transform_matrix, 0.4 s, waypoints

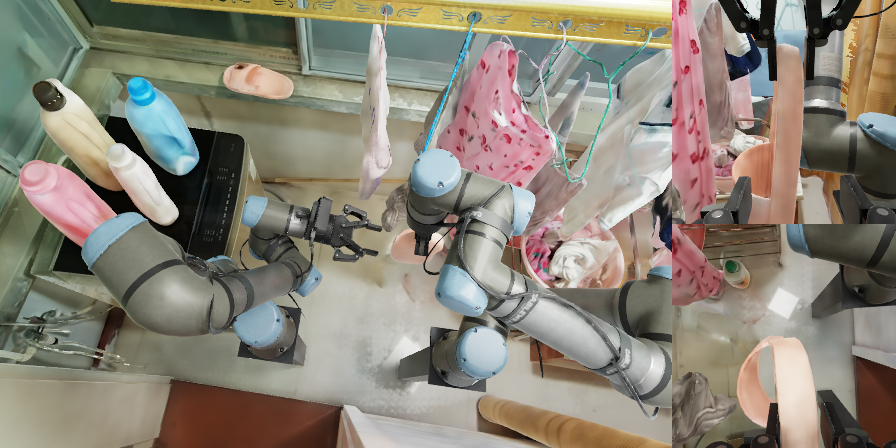R 210 -89 1224, -1 -15 -99, -100 5 0, 29. L 216 10 1158, -6 -98 -17, -100 6 0, 60. Camera -128 62 2103, 37 5 -93, 14 -99 0
right matrix: -0.052 -0.999 -0.009 0.210 -0.988 0.053 -0.146 -0.089 0.147 0.001 -0.989 1.224; gripper: 0.029
left matrix: -0.008 -0.998 -0.055 0.216 -0.173 0.056 -0.983 0.010 0.985 0.001 -0.173 1.158; gripper: 0.060

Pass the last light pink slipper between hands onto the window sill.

right matrix: -0.052 -0.999 -0.010 0.210 -0.988 0.053 -0.146 -0.089 0.146 0.002 -0.989 1.224; gripper: 0.000
left matrix: 0.015 -0.998 -0.054 0.214 -0.173 0.050 -0.984 -0.008 0.985 0.024 -0.172 1.152
